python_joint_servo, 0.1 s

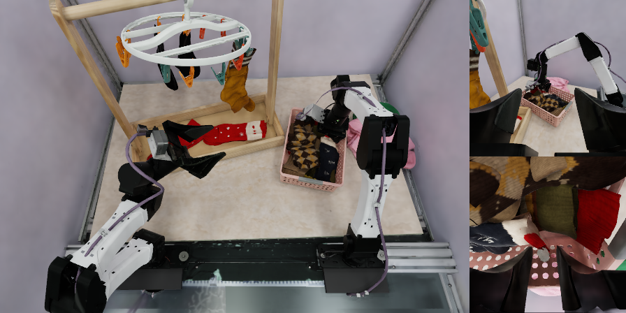R joints 1 124 99 -61 -4 -74, 423 -318 49, 6 9 -99, 96 -26 3, 37. L joints -20 49 25 57 43 -24, 218 96 355, 36 -85 39, -92 -39 2, 83. Camera -158 16 955, 48 4 -88, 0 -100 -4
right.servo_j([0.016, 2.162, 1.727, -1.062, -0.077, -1.298])
right.gripper.move(0.037)
left.servo_j([-0.348, 0.855, 0.429, 1.001, 0.751, -0.419])
left.gripper.move(0.083)

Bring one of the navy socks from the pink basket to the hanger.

right.servo_j([0.024, 2.168, 1.710, -1.053, -0.077, -1.290])
right.gripper.move(0.038)
